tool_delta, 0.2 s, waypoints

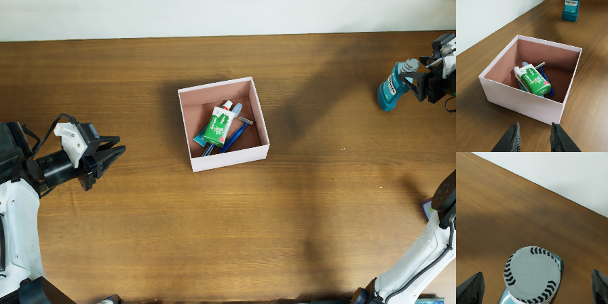R 445 750 509, -50 52 69, 80 -3 60, 69. L -204 676 282, 78 34 53, 56 1 -83, 20. Camera 907, 1 93 37, 100 -1 0

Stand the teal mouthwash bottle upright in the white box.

R499498509500497502501 L500501500499500501499
